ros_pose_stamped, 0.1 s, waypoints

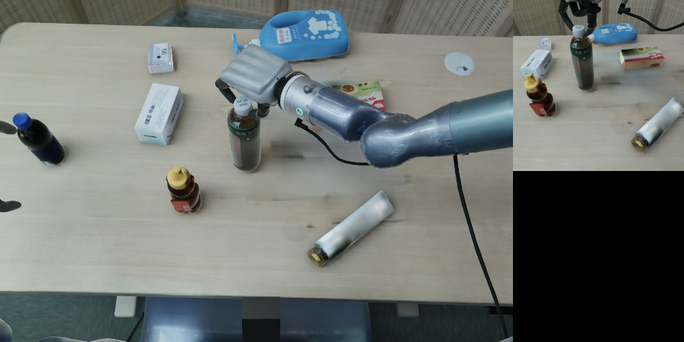R 445 49 215, -22 37 -91, 54 82 20, 31, tips -40 92 112, -60 120 132, -60 81 85, -71 68 75, -75 71 47. L 285 391 256, 43 -38 -82, 90 14 41, 99, tips -9 65 137, 0 155 137, 8 93 80, 28 73 79, 49 83 86. Camera 11 7 834, 45 2 -89, 4 -100 0
right_pose: {position: {x: 0.4452, y: 0.0494, z: 0.2154}, orientation: {x: -0.261, y: -0.940, z: -0.151, w: 0.157}}
right_gripper: {position: 0.0305}
right_thumb: {thumb_x: -0.0398, thumb_y: 0.0919, thumb_z: 0.1120}
right_index: {index_x: -0.0599, index_y: 0.1204, index_z: 0.1318}
right_middle: {middle_x: -0.0598, middle_y: 0.0811, middle_z: 0.0849}
right_ring: {ring_x: -0.0706, ring_y: 0.0683, ring_z: 0.0754}
right_little: {little_x: -0.0747, little_y: 0.0712, little_z: 0.0467}
left_pose: {position: {x: 0.2854, y: 0.3910, z: 0.2561}, orientation: {x: 0.655, y: 0.693, z: 0.009, w: 0.300}}
left_gripper: {position: 0.0990}
left_thumb: {thumb_x: -0.0088, thumb_y: 0.0648, thumb_z: 0.1368}
left_index: {index_x: -0.0004, index_y: 0.1549, index_z: 0.1373}
left_middle: {middle_x: 0.0077, middle_y: 0.0930, middle_z: 0.0796}
left_ring: {ring_x: 0.0277, ring_y: 0.0730, ring_z: 0.0791}
left_little: {little_x: 0.0495, little_y: 0.0832, little_z: 0.0856}

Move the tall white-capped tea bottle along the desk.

right_pose: {position: {x: 0.4440, y: 0.0587, z: 0.2106}, orientation: {x: -0.257, y: -0.942, z: -0.149, w: 0.156}}
right_gripper: {position: 0.0000}
right_thumb: {thumb_x: -0.0401, thumb_y: 0.0916, thumb_z: 0.1125}
right_index: {index_x: -0.0599, index_y: 0.1205, index_z: 0.1318}
